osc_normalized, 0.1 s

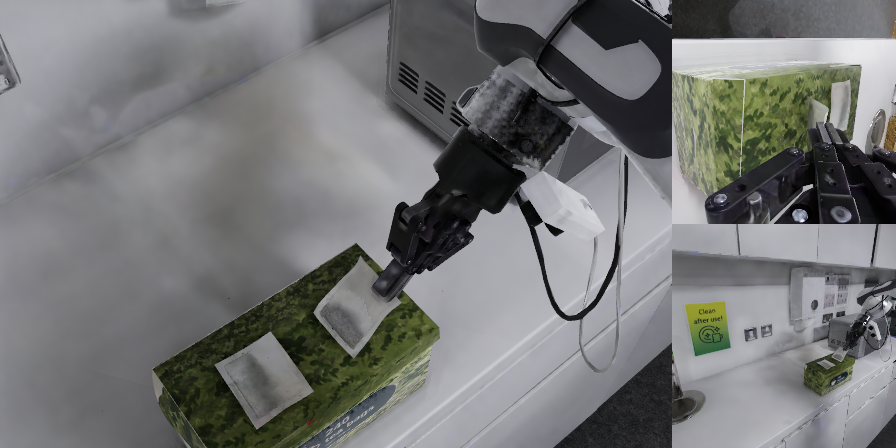R 569 -112 186, 1 75 -67, 2 67 75, 2. Camera 286 182 805, 47 -39 -79, -64 -77 0

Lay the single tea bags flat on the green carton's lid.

[-0.002, 0.001, 0.001, -0.001, 0.001, 0.004, 0.96]
